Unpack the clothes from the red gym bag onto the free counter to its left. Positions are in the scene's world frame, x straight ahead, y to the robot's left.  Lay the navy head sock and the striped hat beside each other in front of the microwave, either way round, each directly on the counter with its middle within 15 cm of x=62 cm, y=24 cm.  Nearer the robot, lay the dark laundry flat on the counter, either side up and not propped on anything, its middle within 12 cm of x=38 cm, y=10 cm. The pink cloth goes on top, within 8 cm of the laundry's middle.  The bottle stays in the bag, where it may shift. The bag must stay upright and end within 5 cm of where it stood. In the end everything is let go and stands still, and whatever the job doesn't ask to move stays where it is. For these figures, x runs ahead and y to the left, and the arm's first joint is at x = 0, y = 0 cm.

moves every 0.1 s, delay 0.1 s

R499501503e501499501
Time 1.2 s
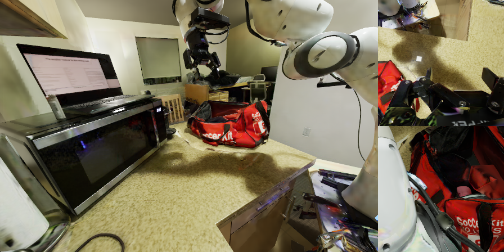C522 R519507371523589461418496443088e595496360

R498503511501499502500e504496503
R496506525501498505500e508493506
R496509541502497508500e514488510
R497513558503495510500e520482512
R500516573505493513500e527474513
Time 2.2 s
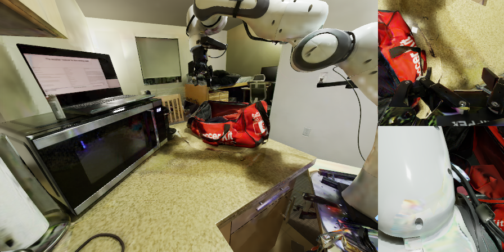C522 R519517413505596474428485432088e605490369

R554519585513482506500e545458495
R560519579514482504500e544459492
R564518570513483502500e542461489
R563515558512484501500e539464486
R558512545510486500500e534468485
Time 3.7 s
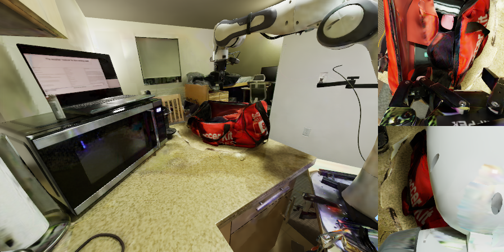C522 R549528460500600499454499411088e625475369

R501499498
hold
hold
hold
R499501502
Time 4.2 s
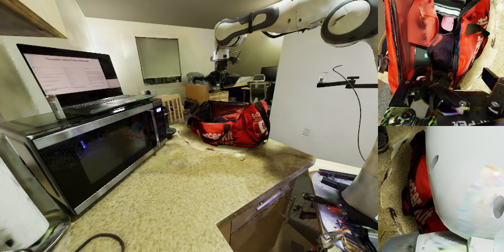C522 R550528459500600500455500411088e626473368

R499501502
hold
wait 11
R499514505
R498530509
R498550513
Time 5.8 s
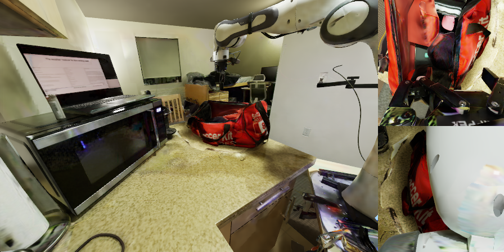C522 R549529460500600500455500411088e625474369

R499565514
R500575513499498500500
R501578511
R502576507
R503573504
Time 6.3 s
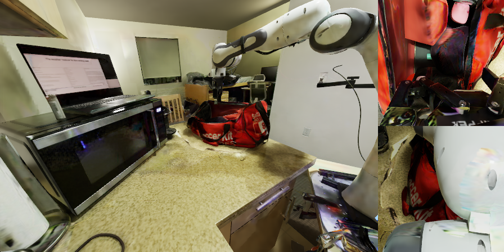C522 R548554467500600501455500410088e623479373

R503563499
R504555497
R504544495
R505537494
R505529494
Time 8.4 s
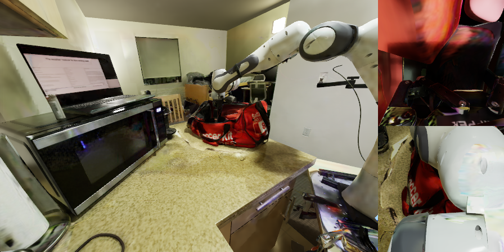C522 R549585468500600500456500410088e620484377

R499501501500500500460
R499501501500500500460
R500501501500500500460
R500502501500500499460
R500502501500500499460
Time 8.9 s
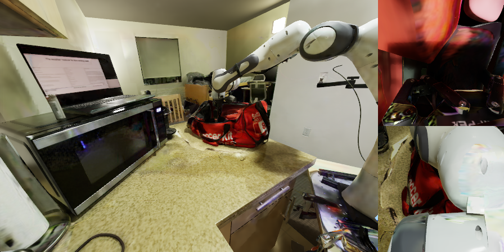C522 R548584467499600500456500410078e620483377

R500502501500500499460
R500502501
R500502501
R500502501
R500502501
R500502501
R500502501
R500502501
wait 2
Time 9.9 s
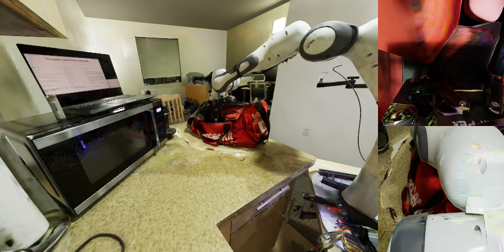C522 R549585467500600500456500410078e620484377

hold
R500486501
R500471501
R499457501
R499446501
R500439499
R501436497
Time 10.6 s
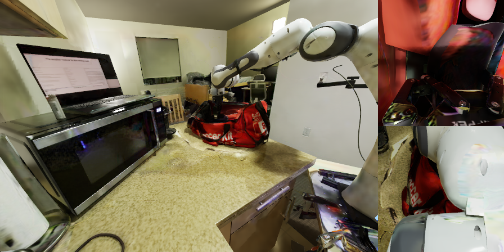C522 R548577468501600499456499410078e620483377

R499433491
R496432485
R487439466501499501490
R479446449501498501490
R472461432
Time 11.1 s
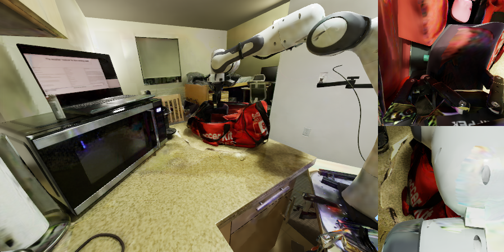C522 R545556465500600499458500409078e622479372

R470473421500499500490
R469487417500499500490
R471495417501498499490
R469505423502498500490
R467512429503498500490
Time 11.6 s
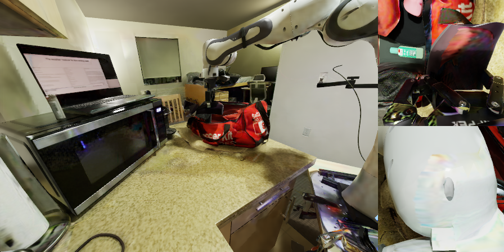C522 R530551437500600497463498407078e621473362

R464518434503498501490
R462522438503498501490
R460525441503498501490
R457527443503498501490
R459537449503499502490
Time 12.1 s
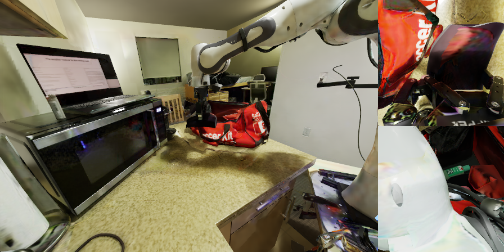C522 R514560412502600497469498405078e617473356

R461545454503499502490
R471553467503500502490
R480556477503501502490
R488551487503502502490
R492543492502502502490
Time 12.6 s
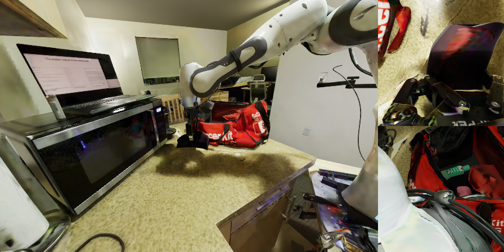C522 R502581396502600498472499404078e608479355

R495532495502502502490
R495524495502502502490
R496516495502502502490
R496512495502502503490
R497504496503502503490
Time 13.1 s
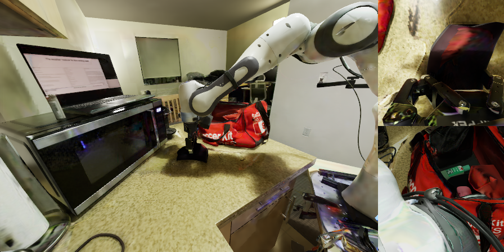C522 R500596394502600498472499404078e603484357

R498501496502502502490
R499500496502502502490
R499500496502502502490
R499500496502502502490
R499500496502502502490
R500500495
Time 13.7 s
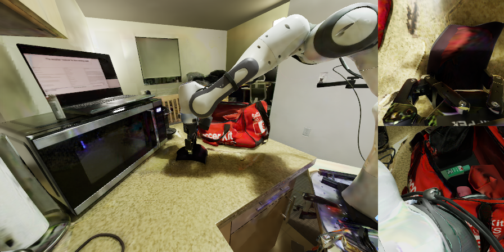C522 R500597394501600499471500404078e603485357

R500500496
R501500496
R501500496501502501514
R501499496501502501511
R501499496501501501511
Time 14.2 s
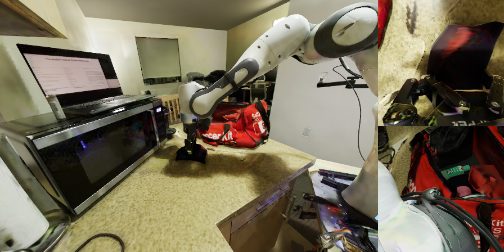C522 R500597394501600499471500404083e603484357

R501497496501501501505
R500480497
R501464498
R502449499
R504438499
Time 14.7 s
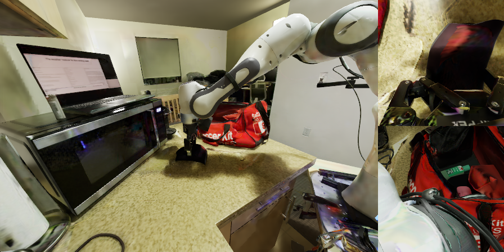C522 R499594394500600501471501404088e604483356

R510428502
R515424505
R528423513497503500500
R539424521496505500500
R552431528495506501500
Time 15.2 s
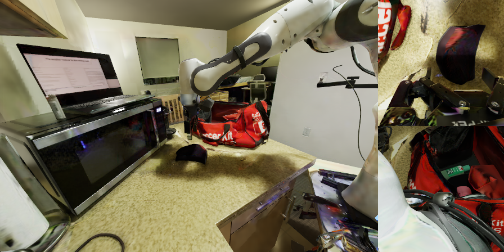C522 R502572397500600503468502405088e611476353

R560437531494506501500
R566443531494505502500
R568446530494505502500
R568450530494505502500
R568453531494504502500
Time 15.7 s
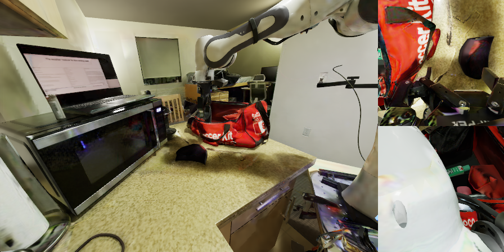C522 R521552413499600500458499409088e624467352

R566460536494504502500
R564466540494504503500
R561473545494505503500
R558478547494505503500
R555480549495504503500
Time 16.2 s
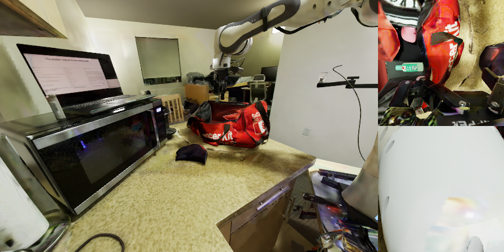C522 R548540435498600497447496415088e634463353

R552479550495504504500
R545478546495503504500
R538479543495503504500
R520484528495500503500
R505489514496498503500
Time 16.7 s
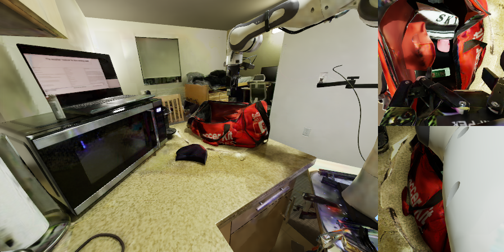C522 R567536452496600495440494420088e638463357

R495491504496497503500
R492492499497496503500
R493491497497496503500
R494490497497496503500
R496491498498497502500
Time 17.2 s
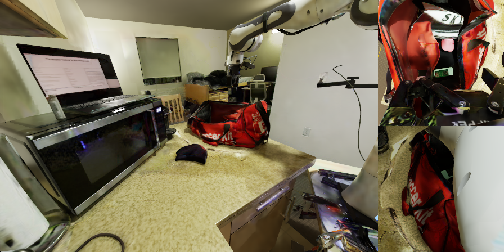C522 R567535454495600493441491420088e637465359

R498494500
R500498501
hold
R501502501
R501501501
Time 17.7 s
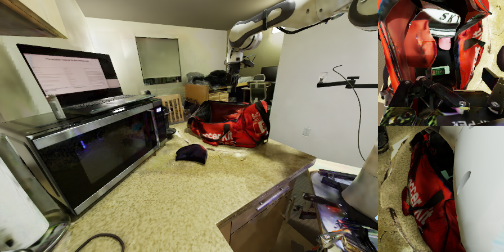C522 R566533454494599492443490419088e637465360

hold
hold
hold
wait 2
R503514498499500501472
R505529498498499502472
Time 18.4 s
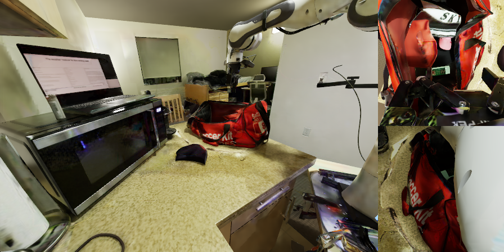C522 R567533455494599492443490419087e636465360

R507547497496497503475
R509561498496497503486
R509570497496496504500
R508575495496496505500
R505571493497497504500
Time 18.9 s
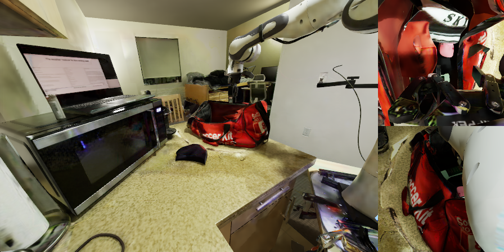C522 R569553454491598484447481418060e636467363

R504566491499498503500
R501556491
R499548490
R497539490
R496534490
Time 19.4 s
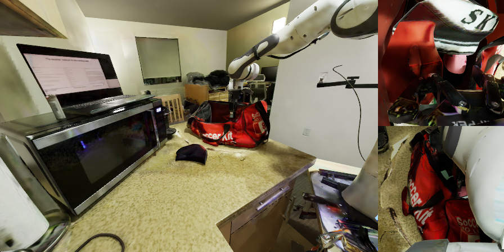C522 R570575452490598481448478417060e634469367

R496528491
R496525491
R497517493
R497510494
R498506495
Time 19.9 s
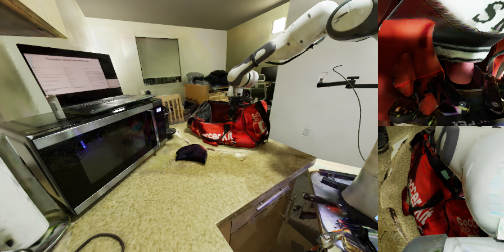C522 R569582451489598481448478417060e632471368

R498506495
R498506495
R498506495
R499505495
R500504495
R501503495
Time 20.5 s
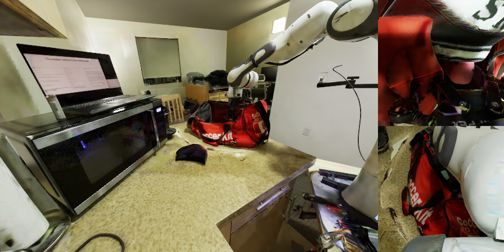C522 R568583451489598482448479417060e632470368

R501503495501500500460
R501503495501500500460
R502503496501500500460
R504506498501500499460
R505509496500500498464
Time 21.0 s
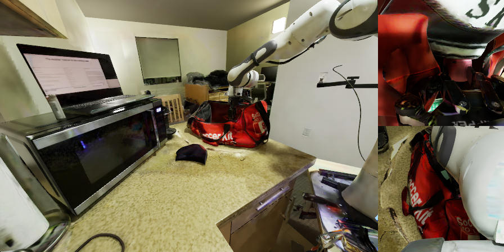C522 R567581451487598483449479417031e633470367

R506512495499500498474
R506514493498500498484
R506515493498500498495
R506514493
R506514493498500498500
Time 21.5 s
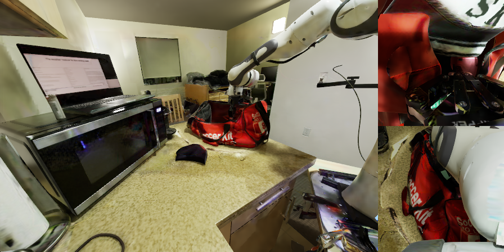C522 R567580451487598484449480417000e633469366

R506514493498499498500
R506514493498499498500
R506513493498500498500
R506513493498500498500
R506513493498500498500
R506513493498500498500
R506513494498500498500
R506513494498500498500
R506513493498500498500
R506513493498500498500
R506513494498500498500
R506513494498500498500
R506513493498500498500
R505495498498500498500
R505477503498500498500
R504459508498500498500
R504444513
R505451513
R507466510
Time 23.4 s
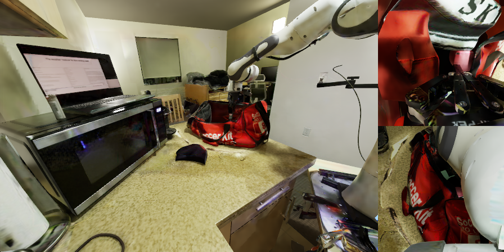C522 R567572453486598483450478416000e634469366

R508482505499501497500
R508492503499501496500
R508495502499501496500
R507495503499501496500
R506495504500501497500
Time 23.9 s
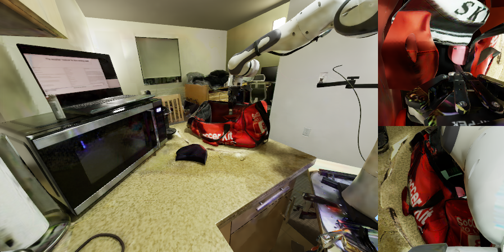C522 R567566454487598483450478416000e635468365

R504496504
R502498503
hold
hold
hold
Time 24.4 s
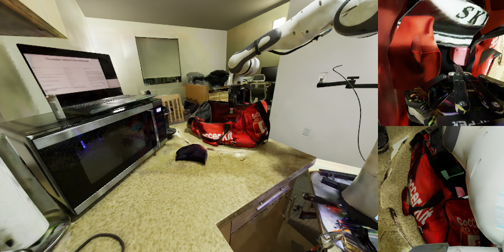C522 R569565454489598483449479417000e635468365

hold
hold
hold
hold
hold
R500485499498489500540
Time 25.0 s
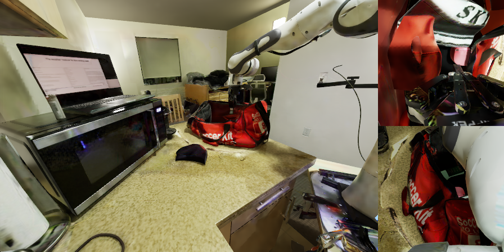C522 R569565455489598483449479417000e634469366

R500470499497478499540
R501462500496469500540
R501461502495465501540
R501470503495463501540
R501479505494461501540
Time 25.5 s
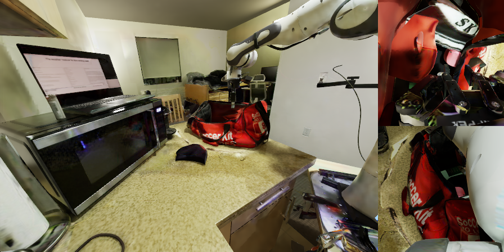C522 R570554453497597476473476407037e633470367

R501484505494461501540
R500486505494461501536
R500484505494461502526
R500482505494460502516
R501480505493460502506
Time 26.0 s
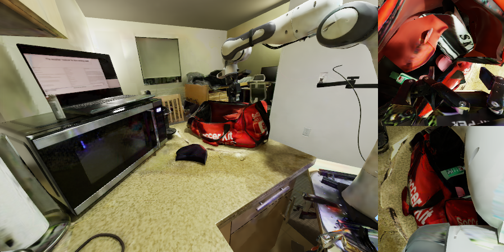C522 R572546453511595471516470406085e630475373

R501480505493460502500
R500481505493461502500
R500481505493461502500
R498487504495471503500
R495494504496482503500
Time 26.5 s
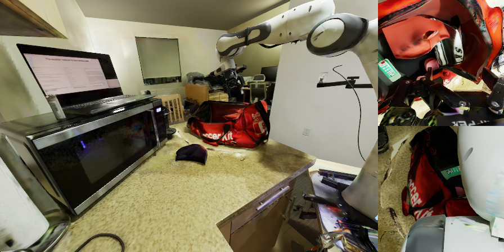C522 R575538453525593472555463425088e626480377

R494498502498489503500
R495501502498493502500
R495501500498494502500
R495501500498495502500
R495501500499496502500
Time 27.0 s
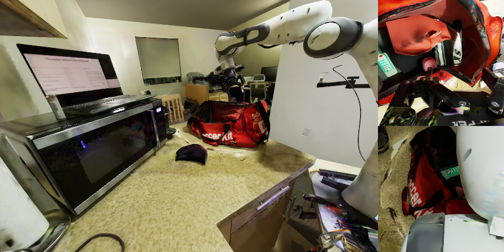C522 R575537454527592473562462432088e625482378

R497500500
hold
hold
hold
hold
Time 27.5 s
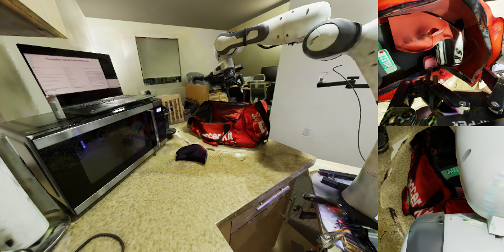C522 R574537454526593473565462434088e624482379

hold
R505513494
R511526489
R513530487
R519535481500499500500
R522536477
R522530476
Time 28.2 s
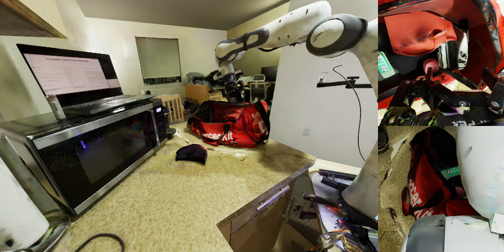C522 R575547453527592473565461434088e626480377

R523532474
R524535474
R522531476
R522534476
R521533478
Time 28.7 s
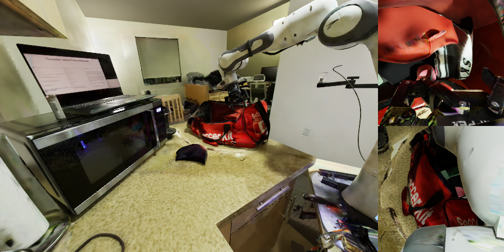C522 R581560448528592472565461435088e630474372

R520531479
R517521483
R515517485503500503500
R514514487504500504500
R514513487505501505500
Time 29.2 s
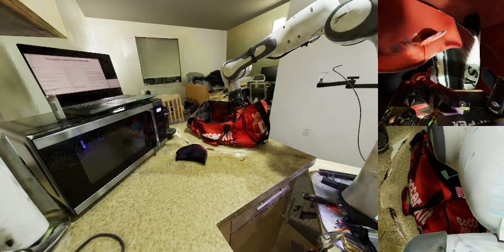C522 R584571444527592473566462435088e632471369

R514512487505501505500
R513510487504501504500
R512508487503501504500
R511508488503501504500
R511510488503501504500
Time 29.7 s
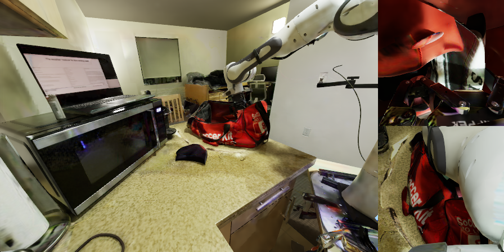C522 R586574443525594477568466434088e634469366

R511511488503501504500
R510510488502502503500
R509509489501502503500
R509509490
R508509490
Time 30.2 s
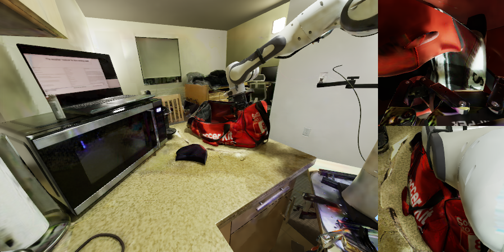C522 R587575442523595480568470434088e636467364

R508509491
R507509491
R507509491
R507509491
R507509491500502502460
R507509491500502502460
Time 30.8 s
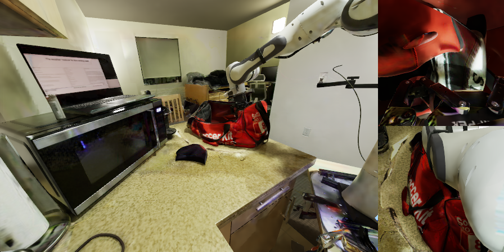C522 R587575442523595480568470434086e636467363

R507509491500502502460
R505513493500502502460
R504517494500502502460
R503520495499502502460
R504522494499502502460
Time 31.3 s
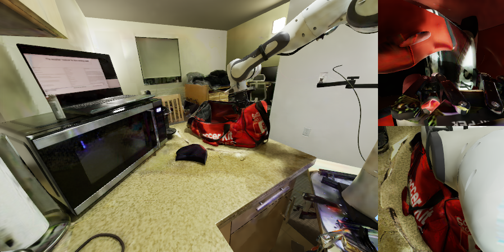C522 R588571441523595481569470433048e637466362

R504523494499502502460
R504524494499502502460
R504524494499502502460
R504524494
R504524494
R504524494
R504524494
R504524494
R504524494
R504524494
R504524494
R504524494
R504524494
R504524493
R504524493
R502523496496502499540
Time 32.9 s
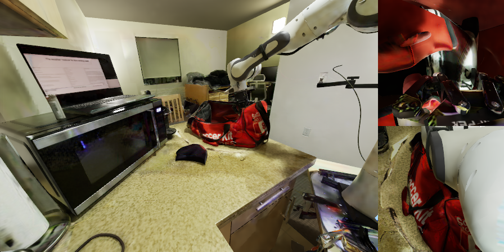C522 R588571441522596481569471434045e637466362

R500521498494502496540
R498520500491502494540
R496518501489502492532
R497517501493502494522
R499515500497502497512
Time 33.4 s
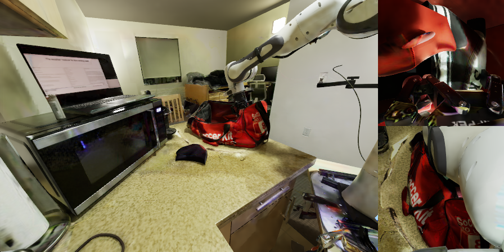C522 R587574442527593474567462436083e635469366

R501512497
R504509495501502500500
R505511494502502501500
R505513493503502502500
R505513493503502502500
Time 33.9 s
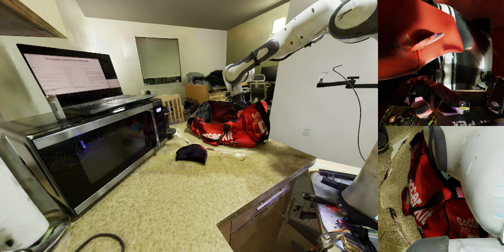C522 R587575442527592473567462436086e633470368

R506513493502502501500
R506513493502502501500
R506513493
R506513493
R506513493
R506513493
R506513493
R504509494500502500500
R503504495
R502499496499502498500
R500495498498502498500
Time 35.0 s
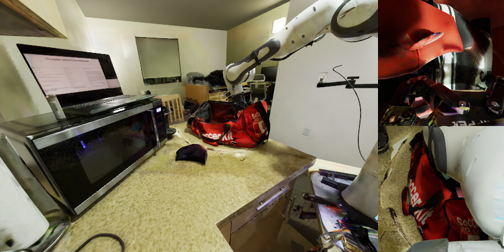C522 R587575442527593474567463436086e634470368

R503496495498502497500
R505498494498502497500
R507500492498502497500
R509501491498502497500
R510502491499502498500
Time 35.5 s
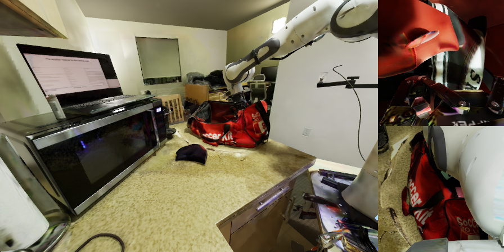C522 R587574441528592472567460437085e633470368

R511503491
R510506492501502500500
R509509493503502501500
R508508494503502502500
R508510494505502503500
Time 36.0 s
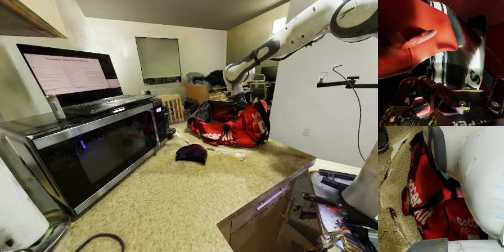C522 R588575440528592472567460437085e634470368

R507511495506502504500
R508508495505502504500
R508504494504503503500
R508501494503503502500
R508499494502503501500
